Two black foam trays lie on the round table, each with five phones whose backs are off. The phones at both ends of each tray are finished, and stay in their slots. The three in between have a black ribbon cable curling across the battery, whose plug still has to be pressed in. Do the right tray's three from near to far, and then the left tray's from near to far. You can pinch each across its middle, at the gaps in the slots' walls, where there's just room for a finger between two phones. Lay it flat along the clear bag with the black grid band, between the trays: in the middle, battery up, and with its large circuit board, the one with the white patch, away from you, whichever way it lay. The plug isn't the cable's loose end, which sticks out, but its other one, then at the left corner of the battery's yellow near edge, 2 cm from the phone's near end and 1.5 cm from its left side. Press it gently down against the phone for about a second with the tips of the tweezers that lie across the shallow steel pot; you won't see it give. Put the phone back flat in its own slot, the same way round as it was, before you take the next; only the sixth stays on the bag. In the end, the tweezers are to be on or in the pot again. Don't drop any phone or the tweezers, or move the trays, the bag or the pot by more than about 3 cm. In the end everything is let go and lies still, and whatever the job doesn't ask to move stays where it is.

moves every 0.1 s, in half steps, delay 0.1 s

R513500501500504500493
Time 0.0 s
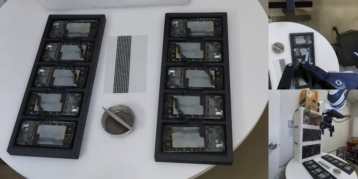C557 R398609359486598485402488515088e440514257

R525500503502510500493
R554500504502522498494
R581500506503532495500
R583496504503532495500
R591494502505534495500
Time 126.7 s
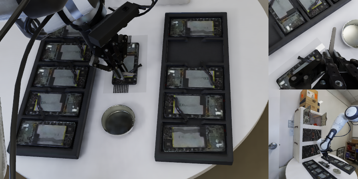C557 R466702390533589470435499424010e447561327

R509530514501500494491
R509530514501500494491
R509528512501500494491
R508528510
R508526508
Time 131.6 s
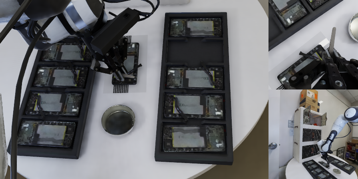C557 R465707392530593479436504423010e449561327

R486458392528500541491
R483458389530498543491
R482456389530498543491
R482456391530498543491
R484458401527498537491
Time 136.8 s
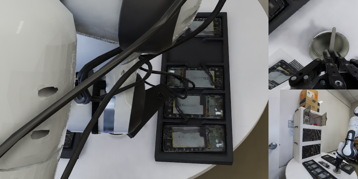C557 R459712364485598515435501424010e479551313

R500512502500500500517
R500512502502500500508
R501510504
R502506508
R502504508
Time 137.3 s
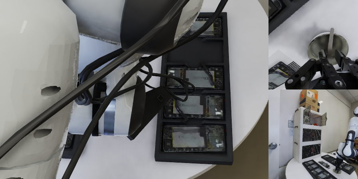C557 R459713363484598515434501425026e479552314

R500502508
R499500506
R499500504
hold
R502486500
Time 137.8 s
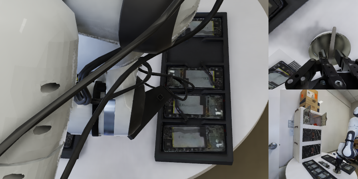C557 R459713364485598516435502424026e479553314

R502472500
R502452502498502500500
R503432503498504500500
R503434516496514499500
R507442523491524498500
R509460539489536494540
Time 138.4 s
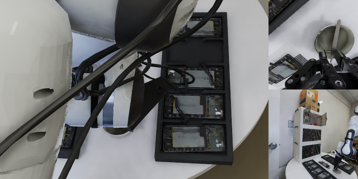C557 R460708369486597518433504426026e477550313

R507472558487544495540
R506482574484550493540
R508488582484552493540
R511490586484554493535
R515494587485556495526
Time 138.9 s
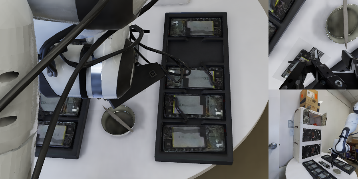C557 R461704381494599515415503447060e469548315

R515500587483556496517
R517508586483556498508
R517512586483556498500
R518514588484556500500
R518524580484552502500
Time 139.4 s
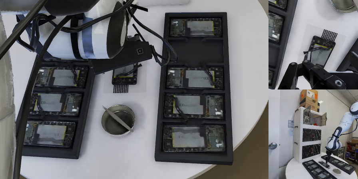C557 R463702399501600510403503477081e459551321

R517534576484548502500
R515550558486538501500
R513560540488530501500
R510560525490522502500
R509556512490514502500
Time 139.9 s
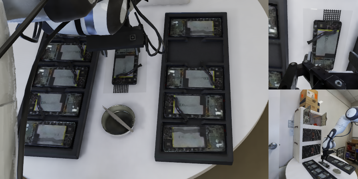C557 R464706411503600504400503500081e455561327

R509546504492510502500
R510538500492508502500
R507528496492506502500
R507526492492506502500
R506524490492506502500
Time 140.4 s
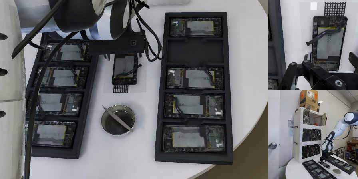C557 R465713414503600503400503503081e455568330

R506524489492506502500
R506522489495506503500
R506520489495506503500
R506514490495506503500
R507510492495506503500
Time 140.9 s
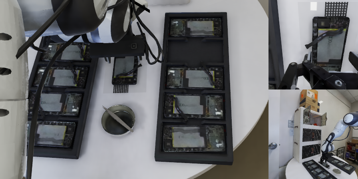C557 R465716413503600503400502504081e455570330

R507508492494506501500
R507506492494504501500
R506506490494504501500
R506506490494504501500
R505504493
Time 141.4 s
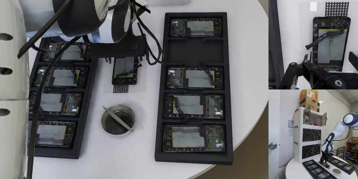C557 R465717413502600502400502504081e455571331

R503502495
hold
hold
hold
hold
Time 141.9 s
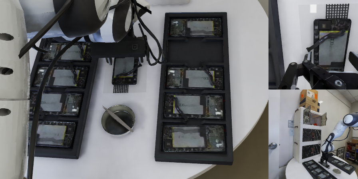C557 R465718412502600500400502506081e456571331

R500500500500500502467
R500500500500500502467
R498500500500500502469
R498500500500500502478
R498500500502500502478
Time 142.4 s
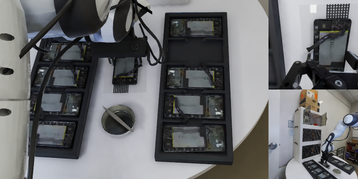C557 R466718412502600500400502506071e456571331

R498500500500500502478
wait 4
R498484498
R498470498
R500438500
R502406500500502500490
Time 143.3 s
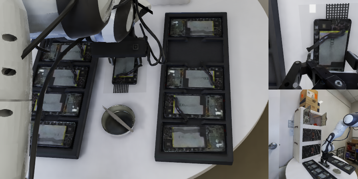C557 R466717413501600500400501507071e456571330

R515400495500514500490
R526404488500524498490
R543432480498538498490
R556458475497548497490
R562476476495556497490
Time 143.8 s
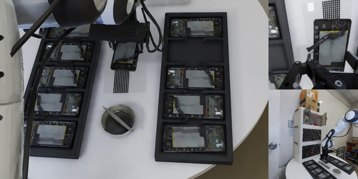C557 R469705416500600502402500518071e457564328

R565484477497558497490
R564486482498560498490
R563486488498560498490
R564486492498560498490
R565486496497560497490
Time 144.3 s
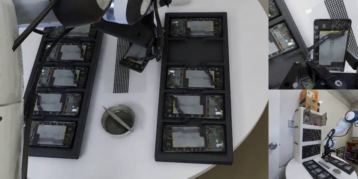C557 R480704414500600500414500551071e458563327

R564486502497560497490
R564490504497560497490
R565494506497560497490
R567496508499560496490
R567496508499560496490
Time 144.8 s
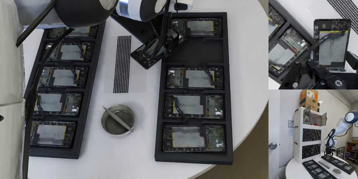C557 R491703413500600499438500578071e460564327

R567496508499560496490
R567496508497560497490
R568496510497562497490
R568496510497562497490
R568496511499560496490
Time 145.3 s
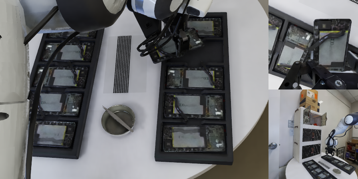C557 R503703414500600499470501595071e462567328

R566500510499556496490
R564504510500554498490
R547504508498538498490
R537512508498528498490
R526518508497522497490
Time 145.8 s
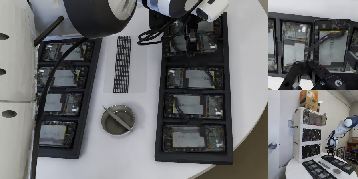C557 R512704414499600499500501600071e464572329

R522520507499518496490
R520518508499514496490
R520516506499510496490
R520512508499508496490
R520512508499508496490
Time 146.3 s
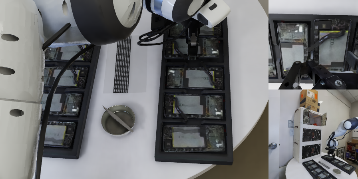C557 R514709414499600498507502600071e465576330

R518508508499506496490
R516506507499506496490
R516504507501504496490
R513498505
R513496505
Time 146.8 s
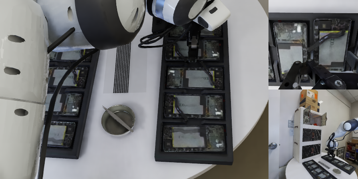C557 R514712414499600498508502600071e465579331

R516492507
R516492507
R516492507
R516492507
R514494507
R509496504
R505498503
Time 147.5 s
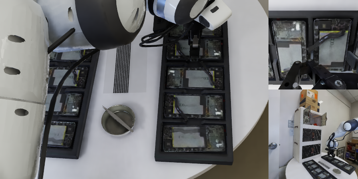C557 R516711415500600498509502600071e465579331

hold
hold
hold
hold
hold
hold
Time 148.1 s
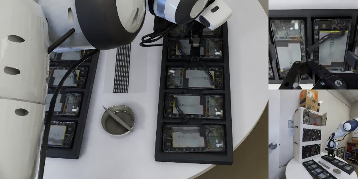C557 R516711415500600499510501599071e465579331

hold
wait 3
R502506502
R503510505
R503510505
R501514506
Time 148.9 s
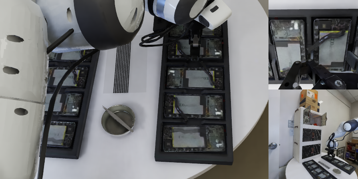C557 R516711415501600498510501599071e465580331

R501516504
R500512502
R500508500
hold
hold
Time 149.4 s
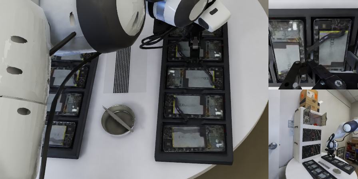C557 R516714415501600498510502599071e465582332

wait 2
R500504502
R500508500
R500508500
R500506498
R500504500500500502514
R500502500500500502511
R500502500500500502511
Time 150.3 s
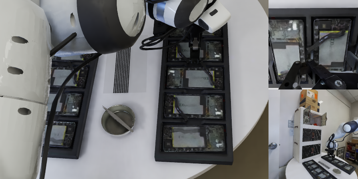C557 R516714415501600498510502600074e465582332

hold
R500504498
R500504498
R498504498
R496502499
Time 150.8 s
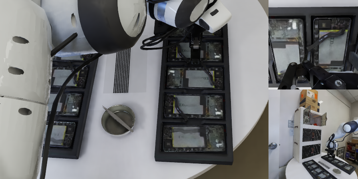C557 R517714415501600498510502599082e465582332

R496502501
hold
hold
R500484500
R500470500
R491444496
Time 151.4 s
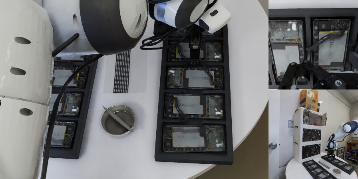C557 R516714416501600499510501599082e465582331

R483420489
R453422474
R424434453
R416452445492500502500
R406468437494500499500
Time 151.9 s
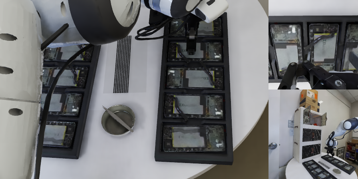C557 R512706418500600500509500600082e463575330

R404478435
R401482432
R419482440
R417480441
R415478441
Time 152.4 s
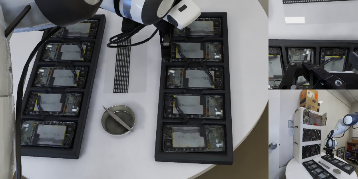C557 R496705412500600498508502600082e455567329

R408478438
R422478444
R420478442
R418478443
R409478440
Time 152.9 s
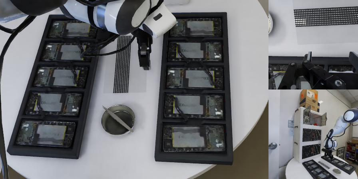C557 R482705407500600498508502600082e448561328

R424478445
R420478444
R420478442
R413478439
R428478444
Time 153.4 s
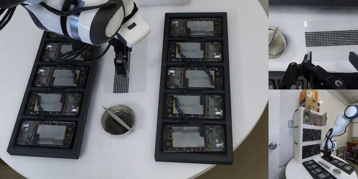C557 R468705401500600498508502600082e441557325

R424478445
R424478443
R415478441
R431478446
R428478444
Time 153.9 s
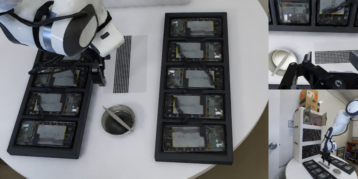C557 R453705396500600498508502600082e434554323

R426478443
R419478440
R433478447
R431478446
R428478444
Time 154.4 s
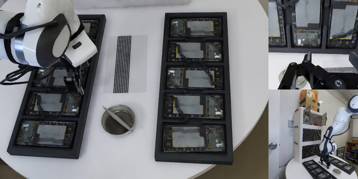C557 R438705391500600498508502600082e427551320

R426480443500506500500
R440480450
R448488452
R460492458
R467496460
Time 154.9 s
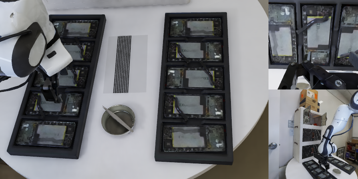C557 R425705386500600497508503600082e421550317

R473498463
R478498466
R485502470
R490504474502504498500
R494508475501504496500
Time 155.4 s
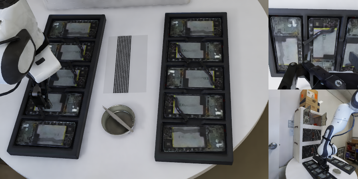C557 R419706383499600497508503600082e418550316

R497510476503504495500
R499508478503504495500
R502506479
R504506481
R506502482
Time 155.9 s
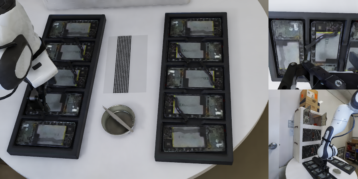C557 R417709382500600498508502600082e417552316

R507500484
R507498486
R507496486
R505496487
R505496487
R505496487
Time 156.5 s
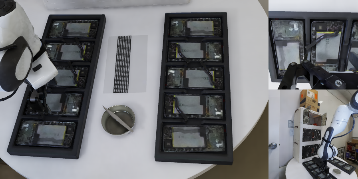C557 R417709382500600498509502600082e417552317

R505494487
R506494490
R505492495
R504492499
R502490500
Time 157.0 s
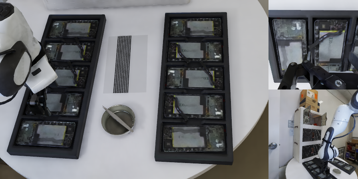C557 R418710380501600498510501599082e416552316

R500492500
R498494498
R498498498
hold
hold
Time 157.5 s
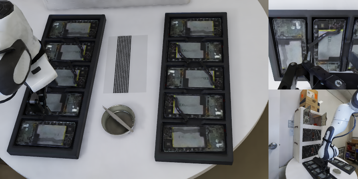C557 R418708380501600499510501599082e416551315

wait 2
R498512500
R498520502
R498526502
R499528504
R499532504
R499534506
R500536508
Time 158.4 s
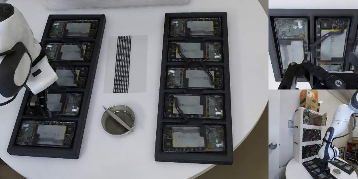C557 R418710379502600498510502599082e415552316

R499534513
R500530516
R500524520
R501520522
R499518523
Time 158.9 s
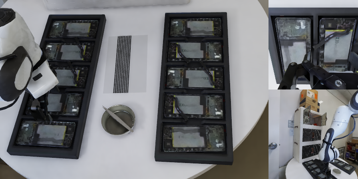C557 R418712377502600497510503599082e415553317

R499518523
R500518518
R501514512
R501510506
hold
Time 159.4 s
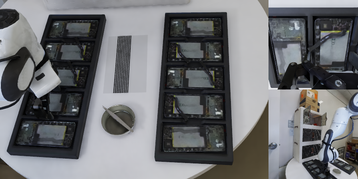C557 R418715380501600498510502599082e416556318

hold
R498494498
R500494498
R500494498
R502494498
R502494498
R502494498
R502494498
R502494498
R502494498498500500467
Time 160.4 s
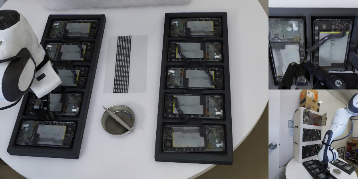C557 R418715380501600498510501599082e416556319

R501496496498500500467
R501498496498500500469
R503498495498500500478
R503500495498500500478
R503498495498500500478
R501498496
R501498496
hold
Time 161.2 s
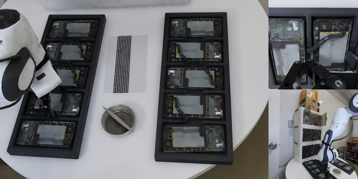C557 R418715380501600498510502599071e416556319

hold
R500484498
R500468500
R501442504
R503422503502496500490
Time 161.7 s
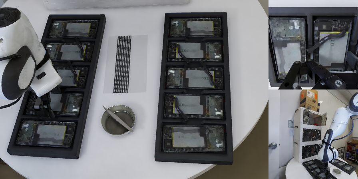C557 R418713380500600497510502599071e417554318

R512428510502484500490
R521440514502472498490
R538466522500458498490
R550484530499450496490
R557498536500446498490
